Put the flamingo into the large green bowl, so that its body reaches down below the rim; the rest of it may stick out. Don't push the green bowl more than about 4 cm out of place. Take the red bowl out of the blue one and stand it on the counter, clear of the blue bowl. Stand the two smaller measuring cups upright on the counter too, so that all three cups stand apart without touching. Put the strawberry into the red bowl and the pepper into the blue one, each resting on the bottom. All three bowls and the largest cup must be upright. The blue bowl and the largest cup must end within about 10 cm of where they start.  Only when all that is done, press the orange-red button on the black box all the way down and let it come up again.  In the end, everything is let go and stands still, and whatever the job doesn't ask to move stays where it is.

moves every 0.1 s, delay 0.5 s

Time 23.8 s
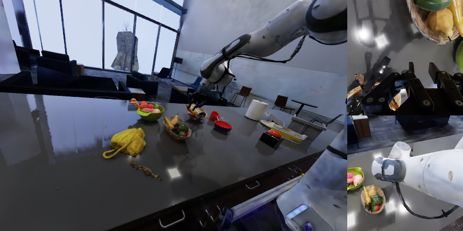C523 R546572451475597506403475494030e606449356

R557499506504480489500
R558499506503480489500
R558498506503479490500
R558498506504479490500
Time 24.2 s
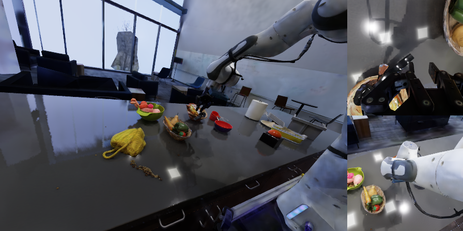C523 R561572451482598505406484471030e610447355

R557498506504479490500
R557498507505480489500
R556498508505480489500
R555498509506480490500
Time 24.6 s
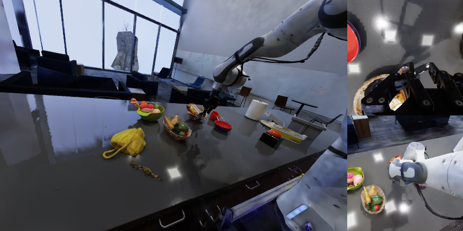C523 R575573451489599506413494450030e614445353

R541498510505486493500
R537498511505488493500
R534498512505489494500
R533498512506489494500
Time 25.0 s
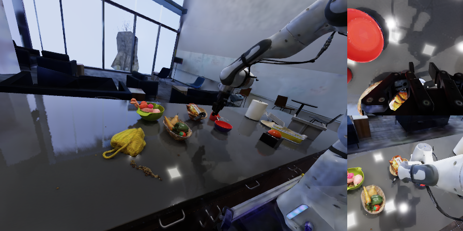C523 R590573450497600506426502432030e618443352

R529498512506491495500
R527497512505492495500
R523497512505494496500
R521497512504495496500
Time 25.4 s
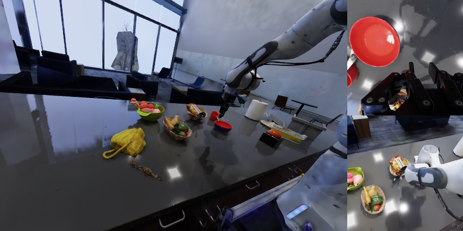C523 R602573450502600508439508421030e620442350

R520497512504496496500
R520497513504496496500
R519497513505496497500
R519497513505496497500
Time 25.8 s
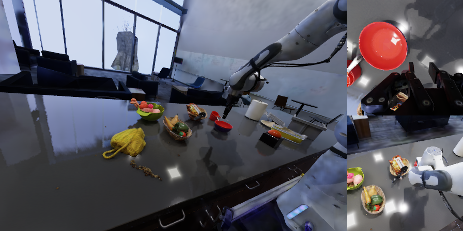C523 R608573450504599511448511415030e622441349

R517497512504498497500
R514497512504499497500
R511496513504500498500
R509497513504500498500
